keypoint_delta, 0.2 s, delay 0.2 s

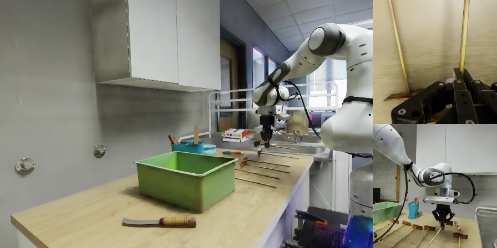R 441 209 1181, -1 100 1, -64 0 -77, 6. Camera 292, 0 6 100, 100 4 0

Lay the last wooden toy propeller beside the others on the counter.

R489551495496501493505501500
